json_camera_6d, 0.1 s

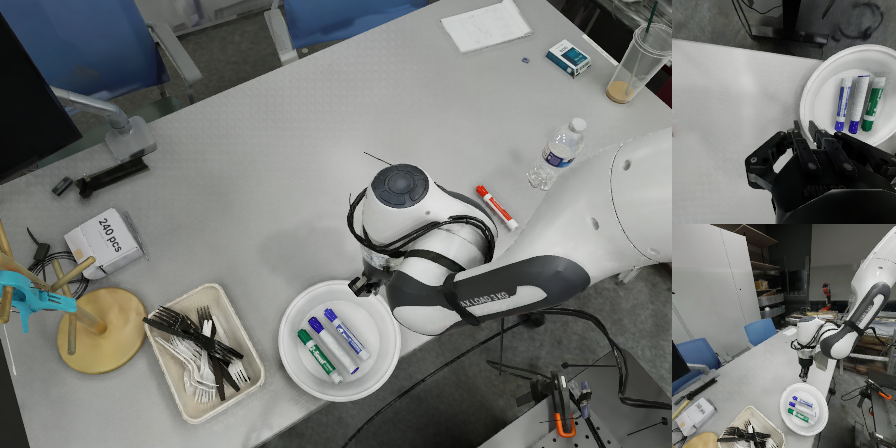R 80 112 915, 0 47 88, -79 55 -29, 23. Camera 934, 0 -47 -89
{"arm": {"position": [0.080, 0.112, 0.915], "rotation": [0.616, 0.695, -0.372, -0.788, 0.546, -0.285], "gripper": 0.023}}

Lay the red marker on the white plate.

{"arm": {"position": [0.112, 0.090, 0.921], "rotation": [0.611, 0.702, -0.367, -0.792, 0.539, -0.287], "gripper": 0.023}}
